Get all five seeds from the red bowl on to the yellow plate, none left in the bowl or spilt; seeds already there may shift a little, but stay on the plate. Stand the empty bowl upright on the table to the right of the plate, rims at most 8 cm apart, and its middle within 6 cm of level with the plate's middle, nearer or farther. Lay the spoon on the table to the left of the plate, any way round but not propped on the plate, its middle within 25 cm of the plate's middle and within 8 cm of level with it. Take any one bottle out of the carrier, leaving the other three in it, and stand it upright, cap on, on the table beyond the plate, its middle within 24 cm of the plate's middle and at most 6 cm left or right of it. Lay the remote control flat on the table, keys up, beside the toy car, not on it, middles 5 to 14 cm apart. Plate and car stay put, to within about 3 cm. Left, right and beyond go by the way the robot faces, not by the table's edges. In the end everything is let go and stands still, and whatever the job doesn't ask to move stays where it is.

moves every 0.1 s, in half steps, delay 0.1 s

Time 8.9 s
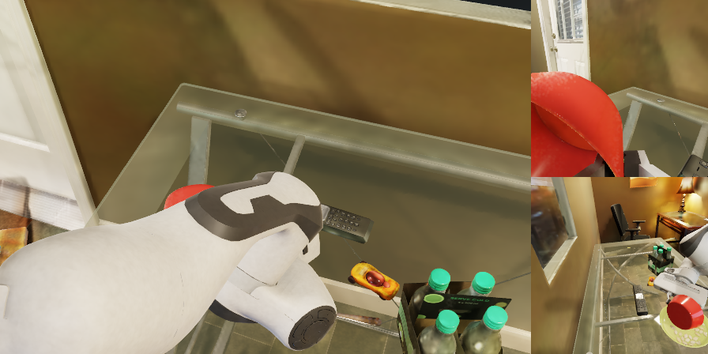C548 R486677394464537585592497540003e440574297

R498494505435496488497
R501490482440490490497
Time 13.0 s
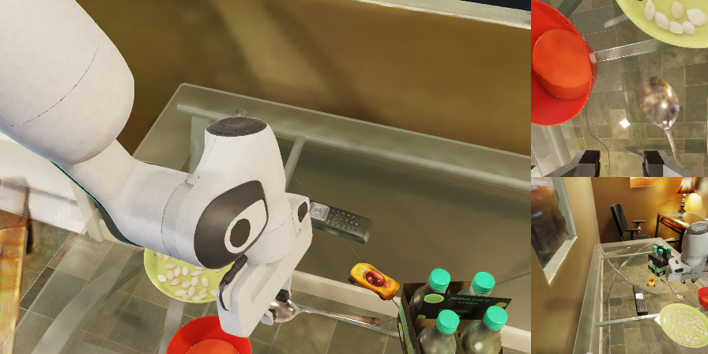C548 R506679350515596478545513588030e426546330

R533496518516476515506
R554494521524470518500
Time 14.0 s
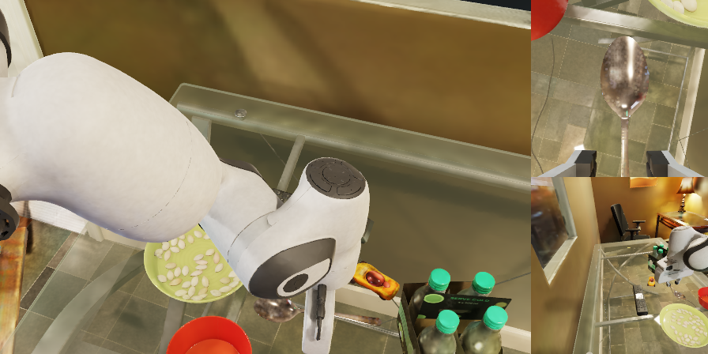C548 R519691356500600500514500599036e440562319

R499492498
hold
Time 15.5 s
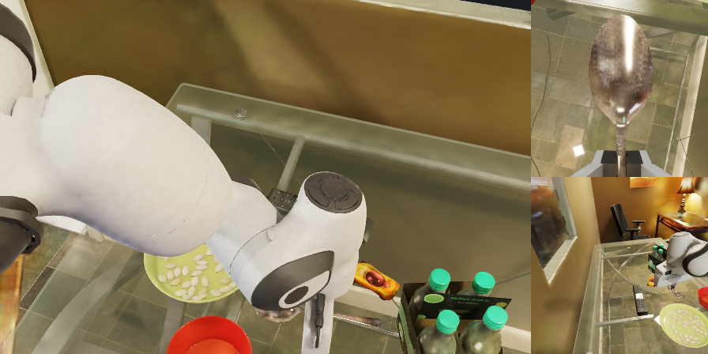C548 R519698357500600501514499599005e444567320

R500502500498500501495
R500502500498500501495
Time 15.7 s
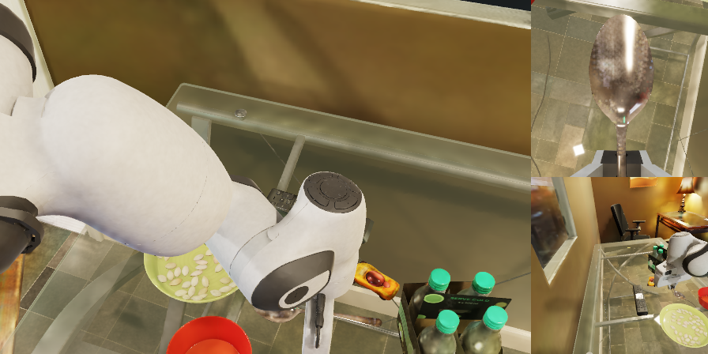C548 R519698357500600501514499599005e444567320

R500482500
R499462498
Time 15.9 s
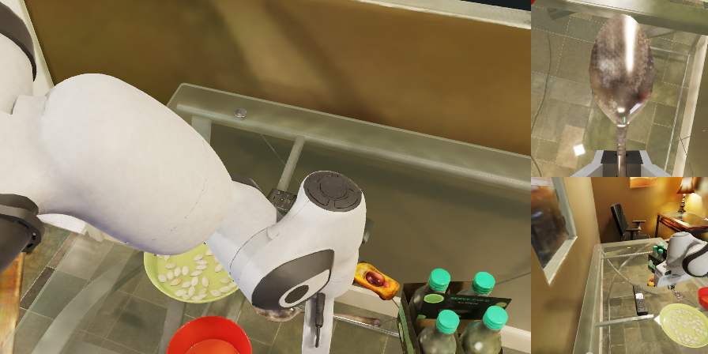C548 R519698357500600500514500599005e443566320

R500444500
R497444499
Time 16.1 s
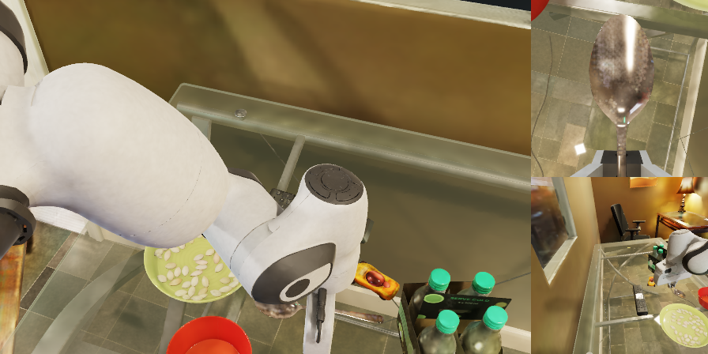C548 R519693357500600500514500599005e442564320

R497472499
R496494500
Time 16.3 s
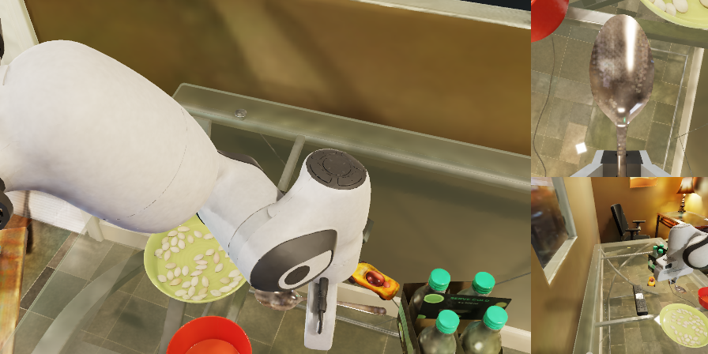C548 R519688357500600500514500599005e439561320

hold
hold
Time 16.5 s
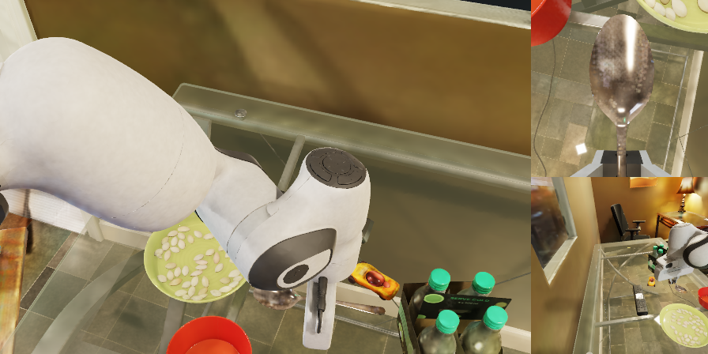C548 R519688357500600500514500599005e439560320

R503496501
hold
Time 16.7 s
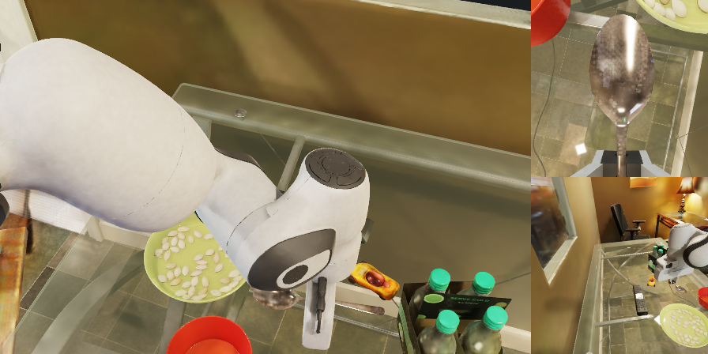C548 R519688357500600500514500599005e439561320

hold
hold
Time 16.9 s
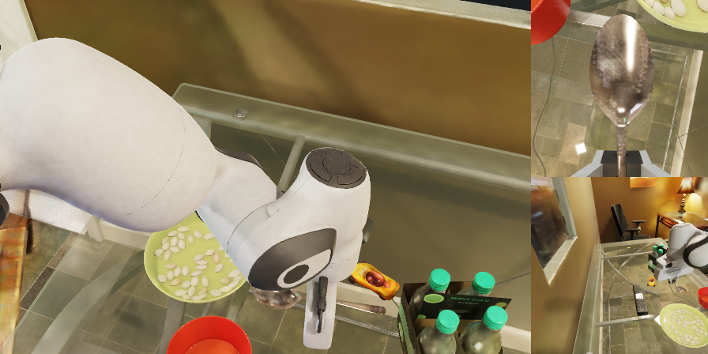C548 R519688357500600500514500599005e439561320

hold
R482490524
R465480547
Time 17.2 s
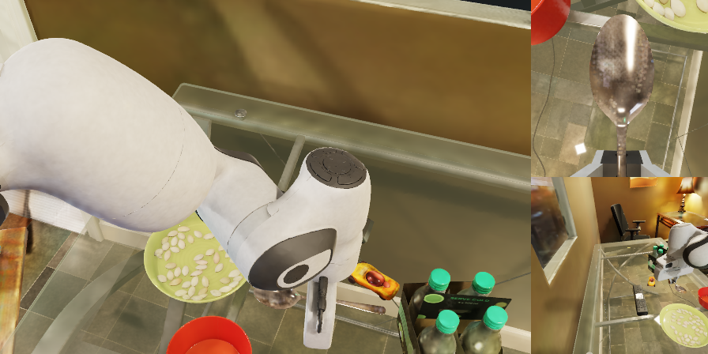C548 R519688357500600500514500599005e439560320

R440468580
R429464594
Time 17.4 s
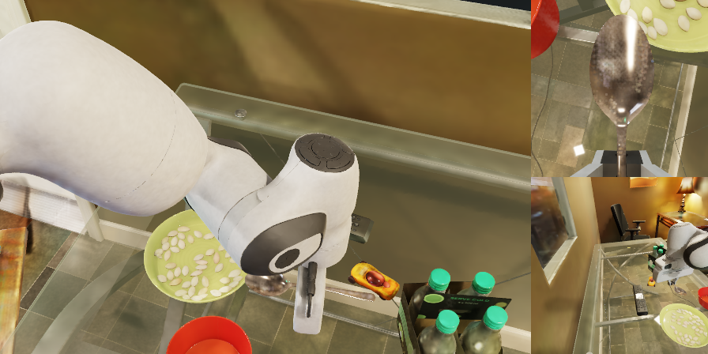C548 R514685364499600500514500599005e437558322

R424468599
R425474596
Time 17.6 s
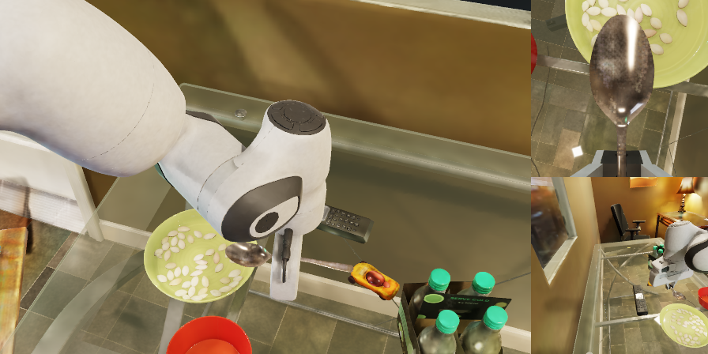C548 R506682374500600500514500599005e433553327

R427482595
R426488598
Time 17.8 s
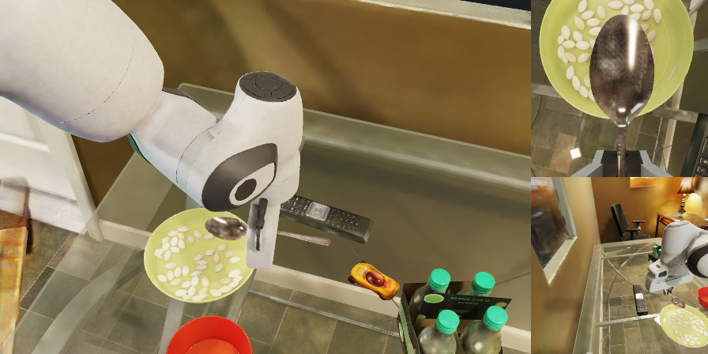C548 R498679385500600500514500599005e430550331

R427496600
R429502599
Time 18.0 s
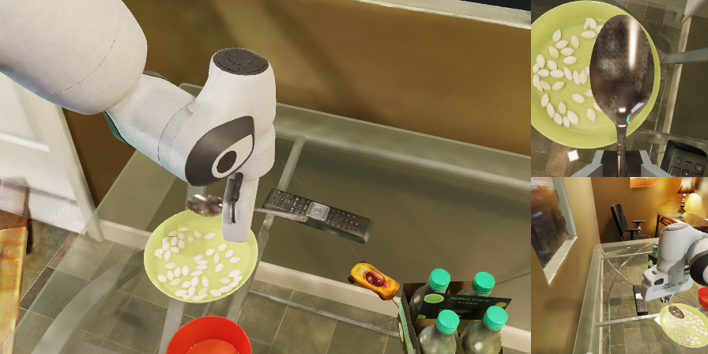C548 R490678395499600500514500599005e428549336

R429514599
R429520599
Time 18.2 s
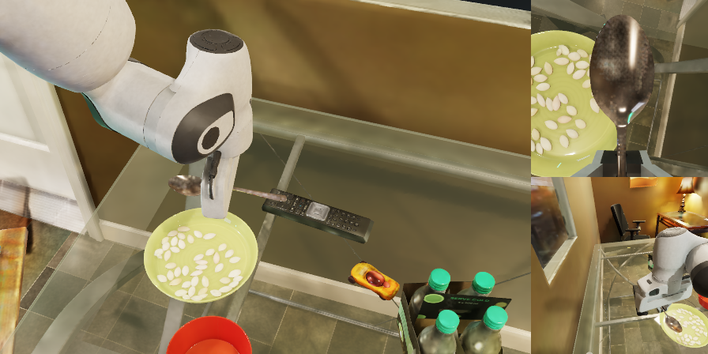C548 R482678406499600500514500599005e427549341

R445548581
R462570561
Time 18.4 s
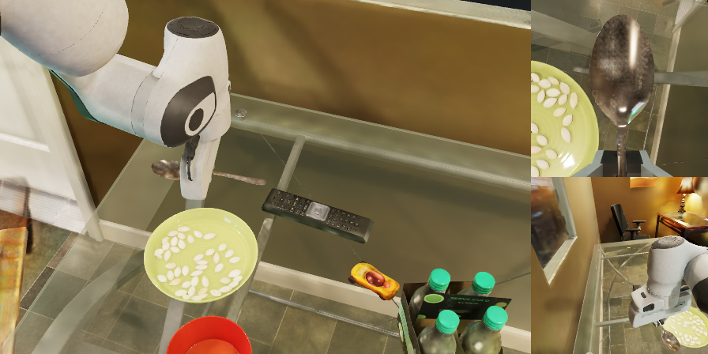C548 R474681416499600500514500599005e428551346

R487580528
R499574512
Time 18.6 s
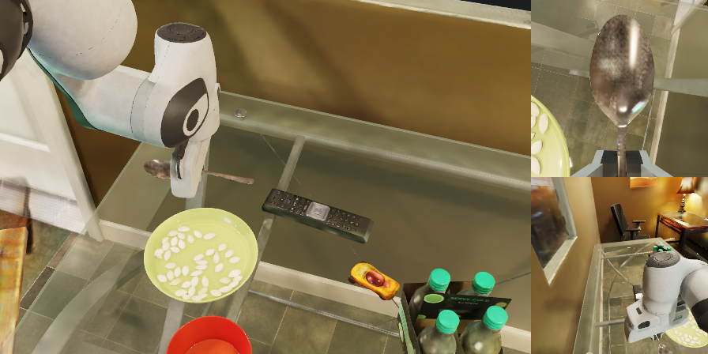C548 R470689421499600500514500599005e431555351

R507544501
R504528505
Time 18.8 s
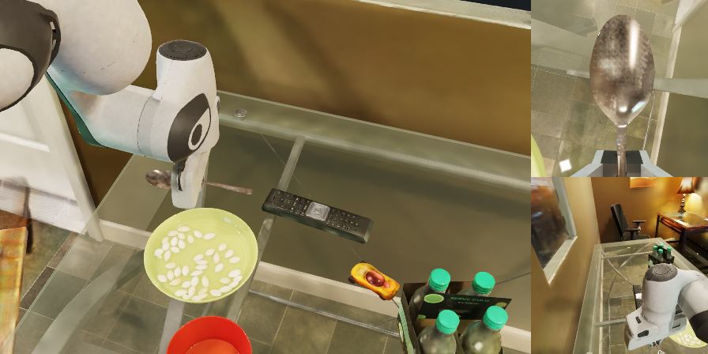C548 R470695422499600500514500599005e434559353

R503510505
R502504504
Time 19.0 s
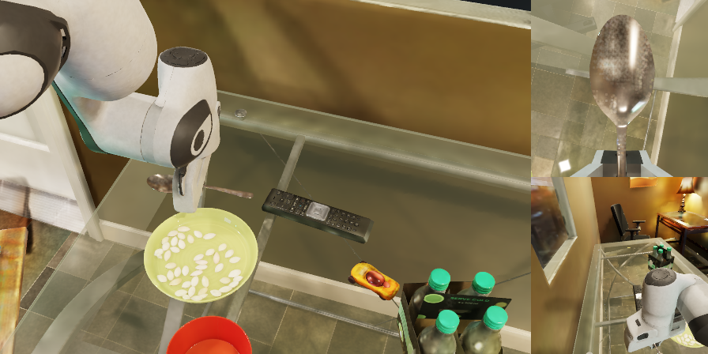C548 R471697422499600500514500599005e435561354

hold
hold
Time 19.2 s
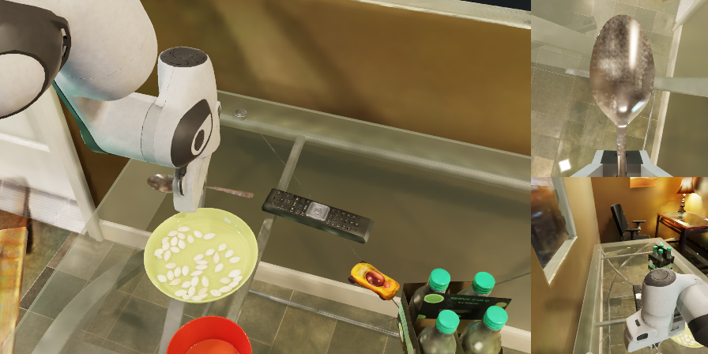C548 R471697422499600500514500599005e435561354

R501502502502500499524
R501502502502500499524
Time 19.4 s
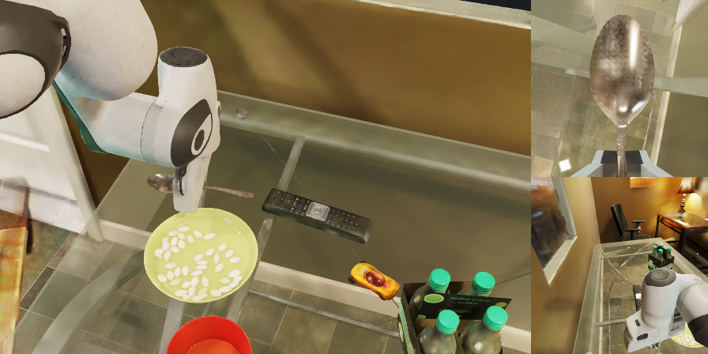C548 R471697422500600500514500599009e435561354

R500502500500500500520
hold
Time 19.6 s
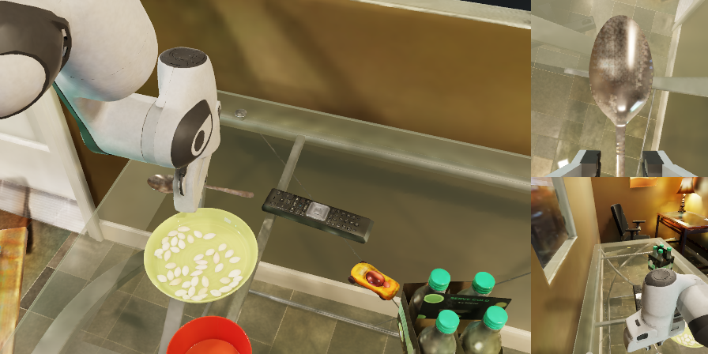C548 R471698422500600500514500599030e435561354

hold
hold
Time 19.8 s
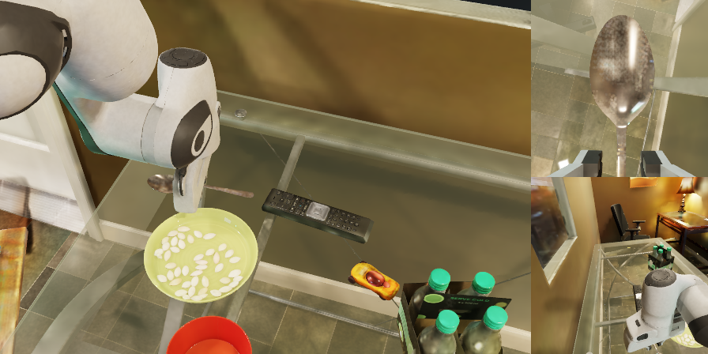C548 R471698422500600500514500599027e435561355

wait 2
R502474499
R504448498
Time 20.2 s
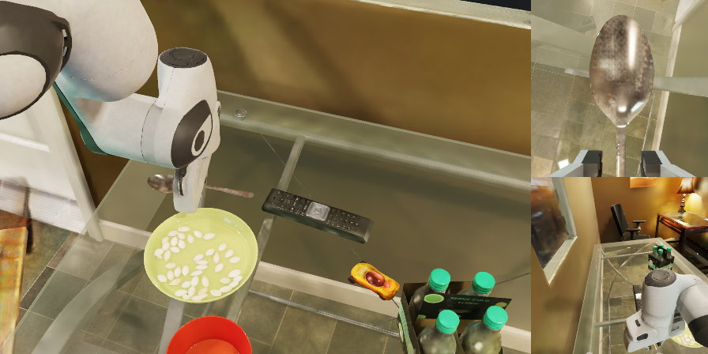C548 R471697422500600500514500599027e434560354

R533442485500506500509
R560458472500510500509
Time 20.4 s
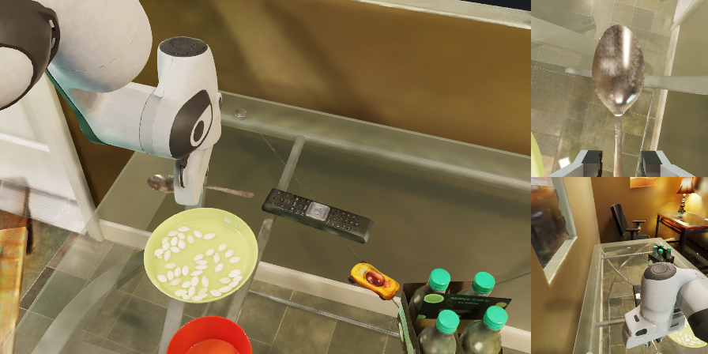C548 R472691422501600500515500599029e433558352

R592480462501512502515
R604480463501514502510
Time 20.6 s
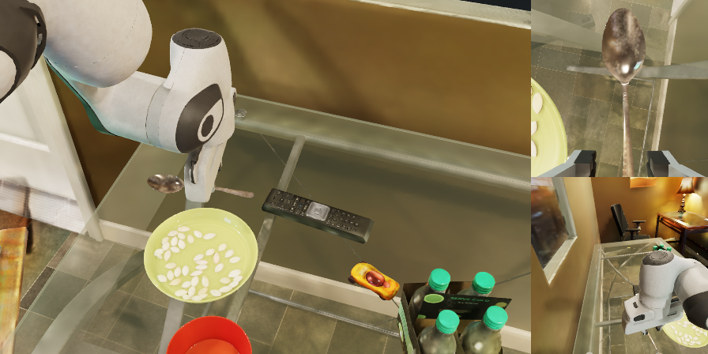C548 R480688418501600500520500598038e433556349

R609480465501516502516
R607484464501516502510
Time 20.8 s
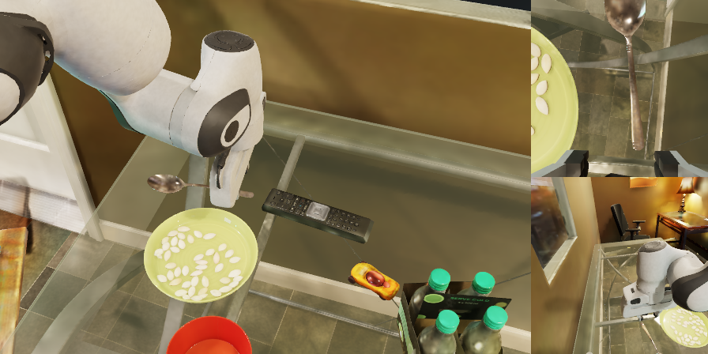C548 R492685414501600500526500597049e435558346

R606492462501514502517
R610494462501514502511
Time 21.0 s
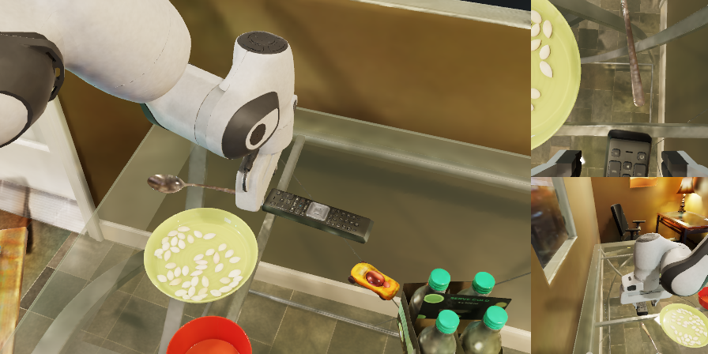C548 R503684410501600500532500595059e438561344

R599496467501514502514
R589498472501512502507
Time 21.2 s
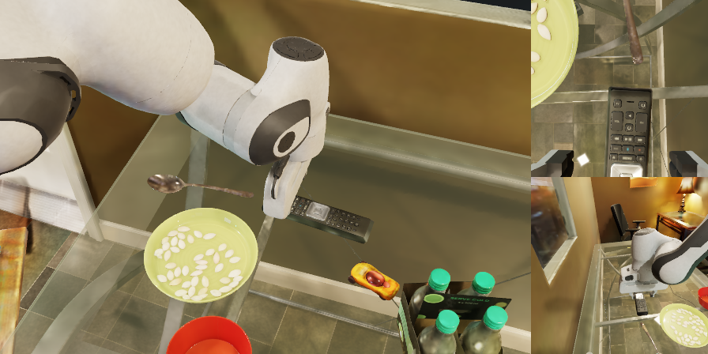C548 R515683405501600500537500593069e441564343

R547520487501506502506
R516540497
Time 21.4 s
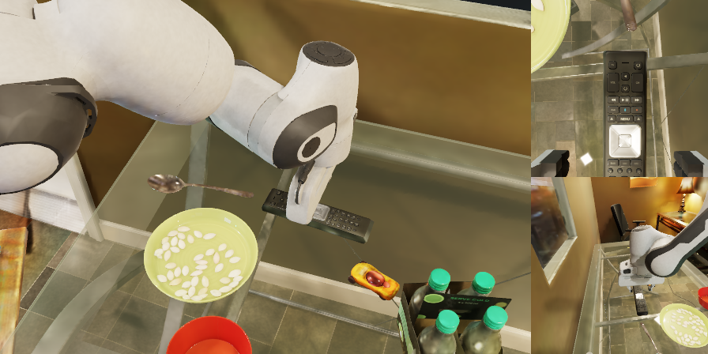C548 R523684403501600500541500591075e444568342

R495532504
R503508503
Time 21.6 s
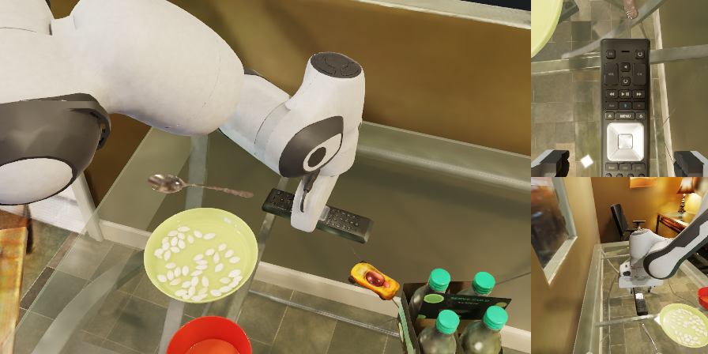C548 R523688403500600500541500591075e446571343

R504490500
R500496500
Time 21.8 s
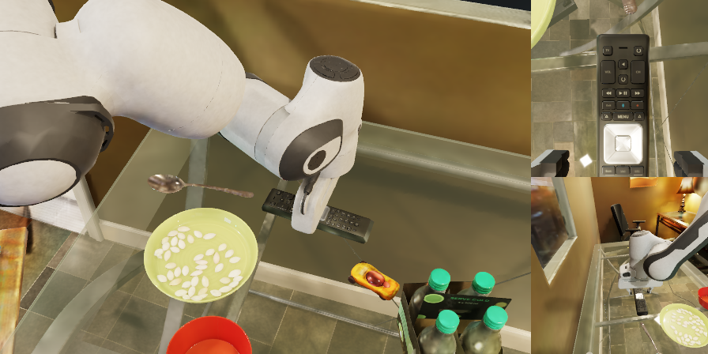C548 R524688403501600500541500591075e446572343

hold
hold
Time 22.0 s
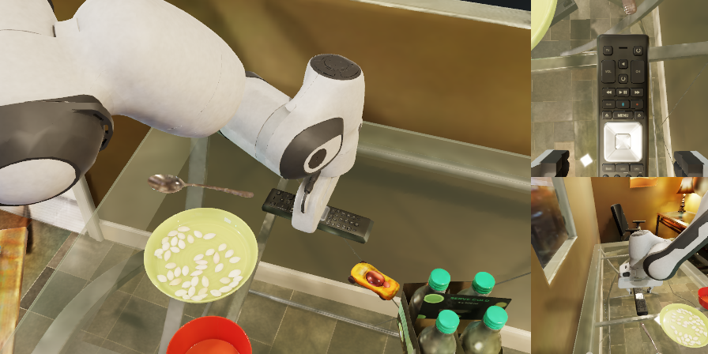C548 R524688403500600500541500591075e446572343

hold
R495526504
R494554507
R496556506
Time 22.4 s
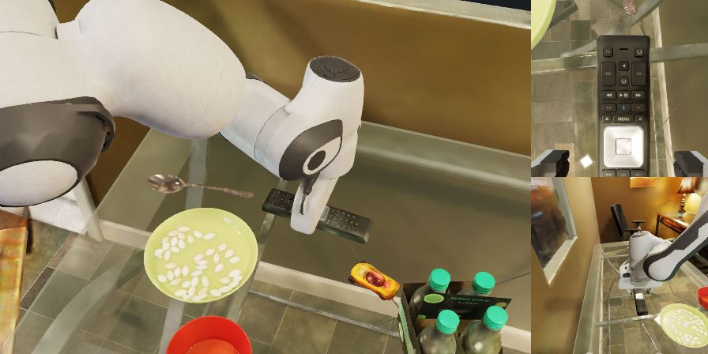C548 R523691403500600500541500591075e447573343

R505536502
R506504499499500498460
